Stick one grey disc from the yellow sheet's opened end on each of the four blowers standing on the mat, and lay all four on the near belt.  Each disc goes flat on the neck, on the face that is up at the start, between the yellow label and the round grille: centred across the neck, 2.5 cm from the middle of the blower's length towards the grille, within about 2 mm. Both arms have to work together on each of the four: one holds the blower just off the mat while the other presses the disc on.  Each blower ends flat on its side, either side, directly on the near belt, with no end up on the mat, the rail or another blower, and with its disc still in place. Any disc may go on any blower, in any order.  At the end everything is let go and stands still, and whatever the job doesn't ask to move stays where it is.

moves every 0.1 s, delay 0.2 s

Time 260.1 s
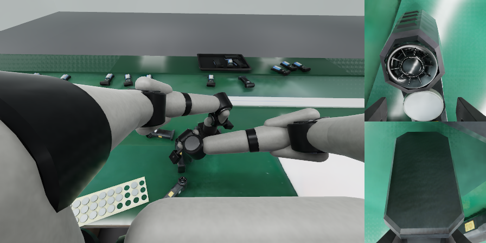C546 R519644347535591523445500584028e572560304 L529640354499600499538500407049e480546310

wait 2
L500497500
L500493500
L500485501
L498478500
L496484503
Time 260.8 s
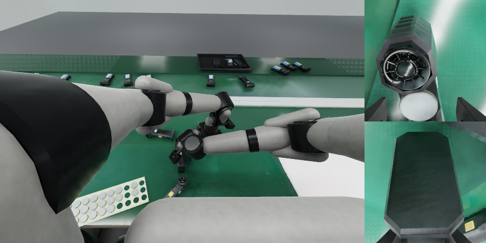C546 R519644347535591523445500584028e572560304 L531639353500600499536499407049e480545310

L495494503
L496500501
L496501501
L497501500
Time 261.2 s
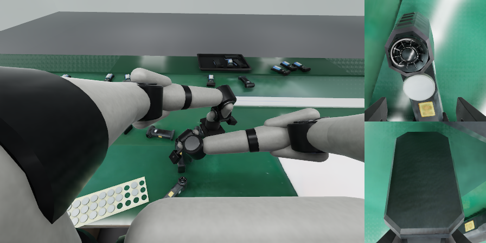C546 R519644347535591523445500584028e572560304 L531633354500600500536500407049e479542310

L498501500
L498501500
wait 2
L497499506500499500495
L495497511500499499495
R503499495 L490493525500500499495
R507498490e503488502 L487488537
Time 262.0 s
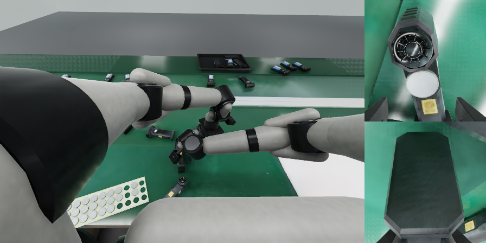C546 R519644347535591523445500584028e572559304 L529634354500600498538498408044e479541310

R517495481501499500490e513481500 L475486543502502500500
R526494475 L471487539501505499500
R536494489504499503490 L459491529500509499500
R543496505507498505490 L446493522501511500500
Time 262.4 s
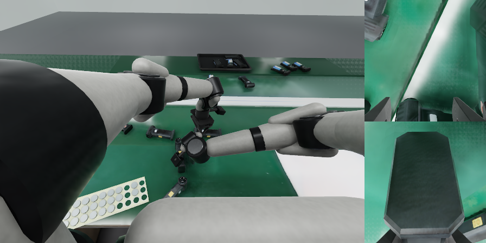C546 R522642342534591524445499583028e576555303 L521631367502600498537498407043e479537310

R553499521509498506490 L433499506501513501500
R554500532510497507490 L433501493501517501500
R554502534510497509490 L442505476500520501500
R555504530510497509490 L448506466501522501500
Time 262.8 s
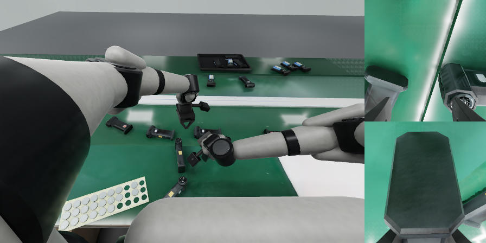C546 R537639347525590536442484580028e591551297 L501630372502600499520498402043e467532308

R554505529510497509490 L456508458501523500500
R553505530509497508490 L458508457501522500500
R555504531509497508490 L459508457502522500500
R554503531510497509490 L460508456502523500500
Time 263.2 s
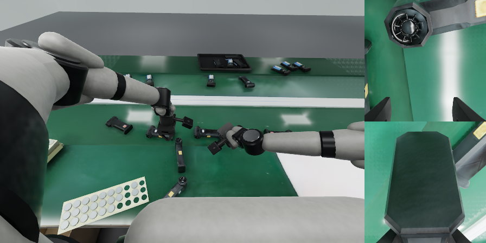C546 R557638363510585552441463572028e604548287 L482634356502600498488498401043e449524301

R553503531510497510490 L461508455501523501500
R552504531510497509490 L462508456501523501500
R549504530510497509490 L463508456501523500500
R546504531510497510490 L463509455501523499500
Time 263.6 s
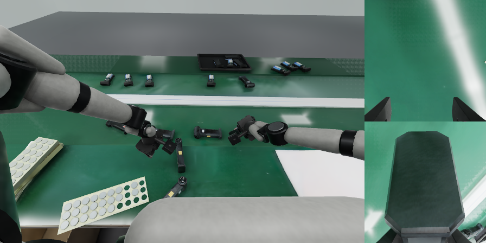C546 R578638378497576565443445561028e608548283 L467639337500600499456499410043e438518292

R533510526509496509490 L466512459501521500500
R523516521507496508490 L470515462500519500500e480505481
R507528510503497506490 L482520474500514500500e481515488
R496536503501499504490 L488526481499507499500
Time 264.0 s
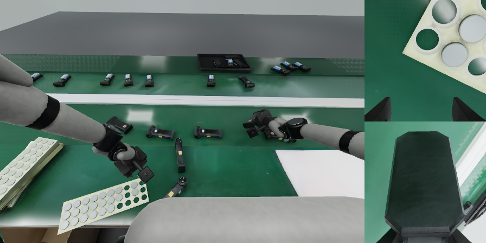C546 R599638392488565575447432550028e605555286 L452644319499600500431500428043e432516285

R487534499499498503490 L496522489499503499500
R485527499499498503490 L499515496
R491516500 L503507500e491511495
R494510501e492514500 L501502502e489508491
